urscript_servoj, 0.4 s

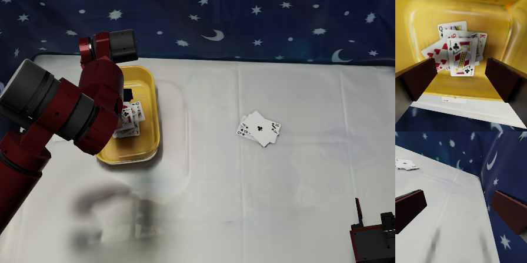R joints 57 -91 -66 -116 64 27 -75, 319 -421 99, 94 1 -35, 12 -95 29, 92. L joints -29 125 110 -76 133 51 87, 535 197 78, 3 -3 -100, -97 -24 -2, 68. Camera 37 -20 1186, 38 1 -93, 3 -100 0
servoj([0.9953, -1.5956, -1.1526, -2.0309, 1.1106, 0.4686, -1.3117]) # right
rq_move(1) # right
servoj([-0.5044, 2.1785, 1.9229, -1.3207, 2.3227, 0.8977, 1.5182]) # left
rq_move(68) # left

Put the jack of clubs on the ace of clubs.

servoj([-0.4251, 2.1510, 1.9159, -1.3104, 2.2798, 0.8025, 1.5673]) # left
rq_move(66) # left
